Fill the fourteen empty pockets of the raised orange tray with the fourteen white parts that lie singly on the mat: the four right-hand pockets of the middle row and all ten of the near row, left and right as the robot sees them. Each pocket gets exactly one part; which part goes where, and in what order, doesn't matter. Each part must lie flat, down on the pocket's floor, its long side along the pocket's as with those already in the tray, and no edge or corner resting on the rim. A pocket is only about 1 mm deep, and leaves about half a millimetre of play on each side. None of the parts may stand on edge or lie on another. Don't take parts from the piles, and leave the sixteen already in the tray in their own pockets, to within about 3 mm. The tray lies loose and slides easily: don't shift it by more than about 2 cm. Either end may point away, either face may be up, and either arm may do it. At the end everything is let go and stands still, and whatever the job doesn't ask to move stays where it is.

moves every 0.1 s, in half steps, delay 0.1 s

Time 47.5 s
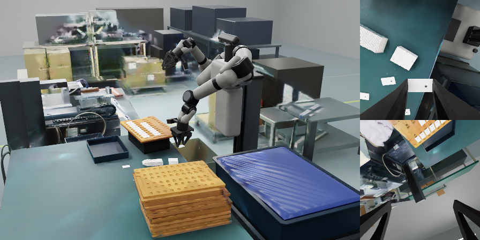C521 R479618774429564471501460408089e555643839 L501691673490598516582499557033e568590645

L416452610510510511500
L411462614510508514500
L410480616510508514500
L416498617510508511500
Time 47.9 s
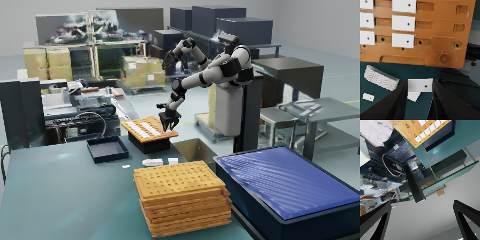C521 R479618774429564471501460408089e555643839 L486682692485596523585501553033e557591648

L416504620511506509500
L414502623512508512500
L414502623512508512500
L415504622511506509500
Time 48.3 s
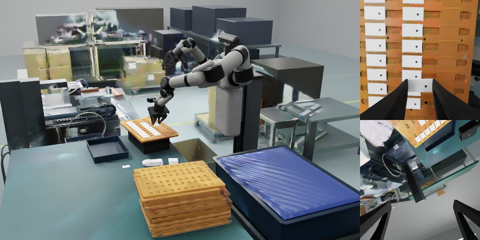C521 R479618774429564471501460408089e555643839 L470682715480593531587503549033e540600656

L421502613509504508500
L428500606506504509500
L440504590503504507500
L448506581
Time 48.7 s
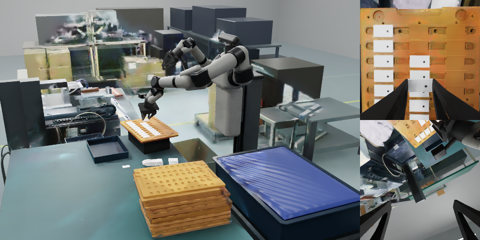C521 R479618774429564471501460408089e555643839 L455683735476590536588504547033e527608670

L462514561
L471518550
L485520528
L493516512
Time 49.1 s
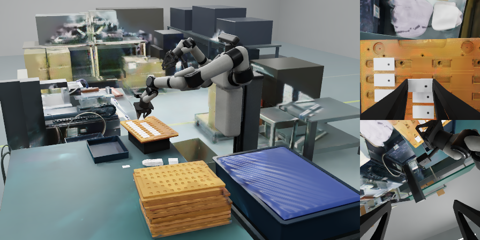C521 R479618774429564471501460408089e555643839 L448686745476590536588505547033e521611680

L495508504
L495502504
L496500507
L497500505
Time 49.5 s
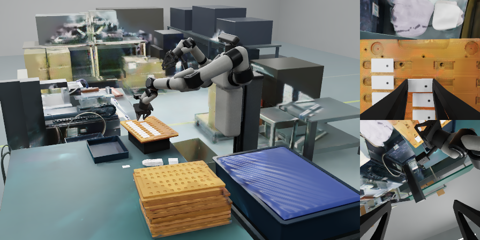C521 R479618774429564471501460408089e555643839 L447688745476591535588504547033e520613681

L497500505
L495500504
L496500502
hold
hold
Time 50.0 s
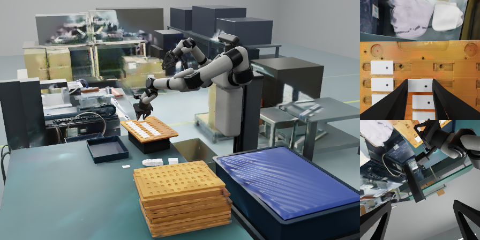C521 R479618774429564471501460408089e555643839 L447688746476590536588505547033e520613682

hold
L498504499
L500508500
L502510501
L502512501
L501512498
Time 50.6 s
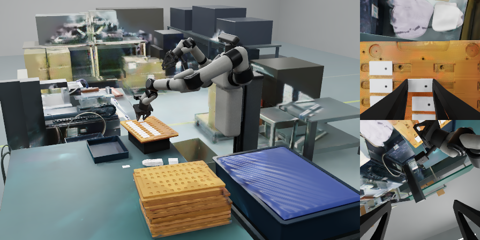C521 R479618774429564471501460408089e555643839 L447689746476590536588504547033e520614682

L502510497
L507506493
L513506487
L514506490
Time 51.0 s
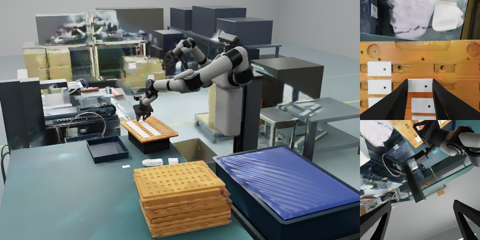C521 R479618774429564471501460408089e555643839 L448690746476590537589505546033e520614681

L511506493
L511506497
L513506501
L511506502
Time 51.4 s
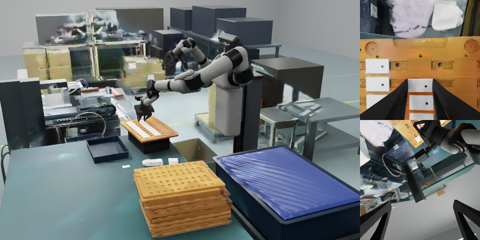C521 R479618774429564471501460408089e555643839 L449690746475590537588506546033e521614680

L507504500
L507504500
L507504500
L507504500
L507504500
L507504500
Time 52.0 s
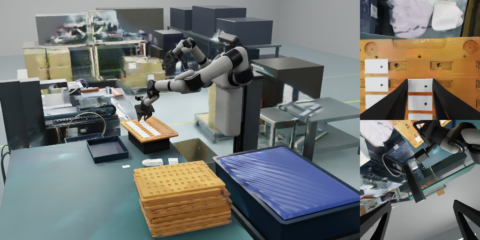C521 R479618774429564471501460408089e555643839 L449690746475590537588506546033e521614680

L507504500
L506504499
L504504500
L503504499
L503504499
L502504497
L500504496
L502504497
L502504497
L502504497
L502504497
L502504497
L502504497
L502504497
L502504497
L501502498501498498514
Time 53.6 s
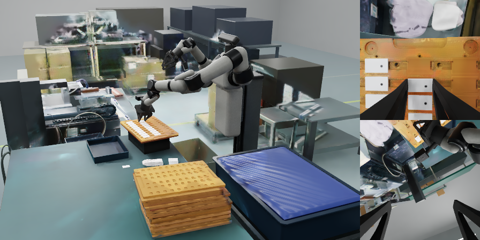C521 R479618774429564471501460408089e555643839 L449690746474590536588506547033e521614680

L500500500500500500512
L496494500500500500506
L494488499
L493476496
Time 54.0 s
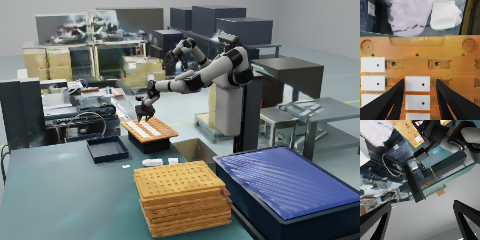C521 R479618774429564471501460408089e555643839 L450690746476590537588505547044e521614679

L494468491
L495462462
L496460434
L499468391497500505500
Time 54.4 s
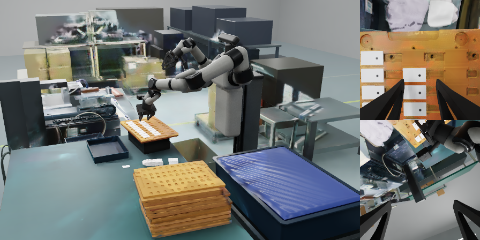C521 R479618774429564471501460408089e555643839 L453688742478591536589503546044e523612676

L502476367493504503500
L506482353490506501500
L504478352488506500500
L508476354488508500500
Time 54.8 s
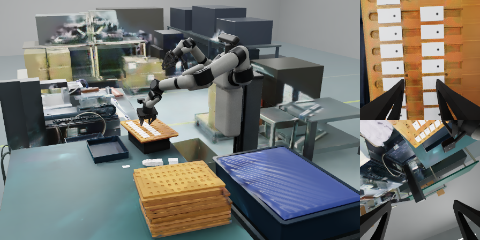C521 R479618774429564471501460408089e555643839 L457686717483593533590501543044e532604663

L508478357488512500500
L508480357487512499500
L508482354484510499500
L507496356484510499500
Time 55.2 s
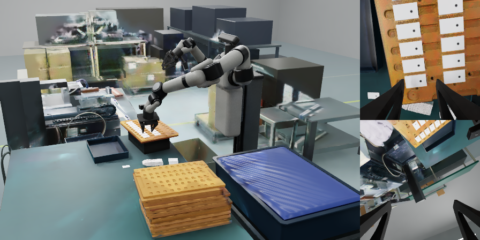C521 R479618774429564471501460408089e555643839 L462685689490596527594500535044e541597656

L507510359487512499500
L508534369488512497500
L513556376488510497500
L516570397492508497500
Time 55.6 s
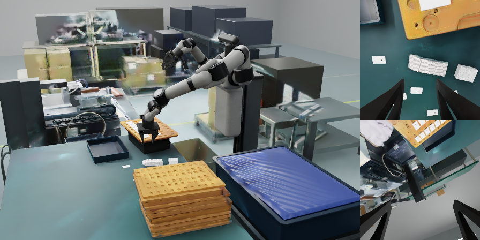C521 R479618774429564471501460408089e555643839 L465690661494598518596500528044e546598653

L510570415495506497500
L504562432
L496554450498504503500
L489544479500506504500
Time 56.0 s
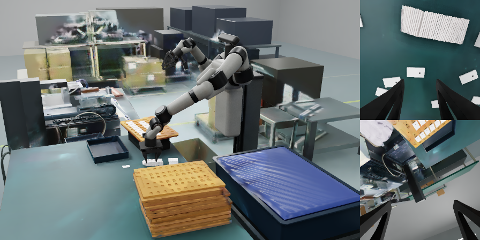C521 R479618774429564471501460408089e555643839 L470706642499599513596497526044e544607651

L487540490
L481524500500502507500
L479512503500502507500
L479496503500502507500
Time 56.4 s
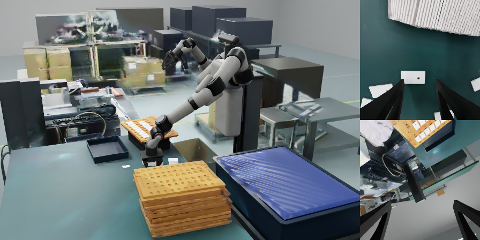C521 R479618774429564471501460408089e555643839 L471715640500599514597496525044e542613652

L478488501500502507500
L479486499499502506500
L479486499499502506500
L482488498499502506500
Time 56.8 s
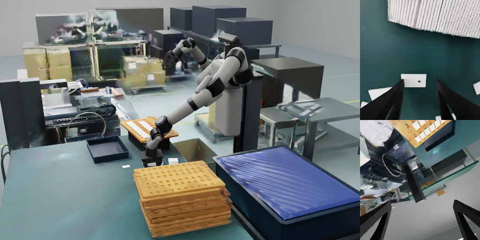C521 R479618774429564471501460408089e555643839 L471715641500599514597496525044e542614652

L482488498499502506500
L487490499
L491494499
L494496499
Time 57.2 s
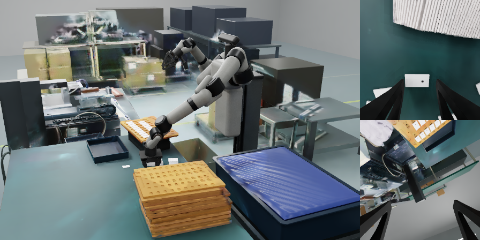C521 R479618774429564471501460408089e555643839 L469715641499599514597498524044e542614652

L496496500
hold
hold
hold
